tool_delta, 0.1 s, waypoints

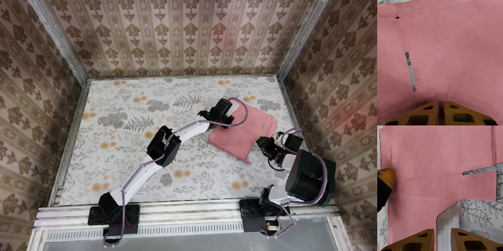R 347 897 454, -35 59 73, 56 76 -34, 11. L 221 920 612, 54 67 51, 69 1 -73, 0. Camera 935, 1 86 52, 100 -1 0

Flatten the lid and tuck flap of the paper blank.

R501499485500500500501 L491499502500497501500
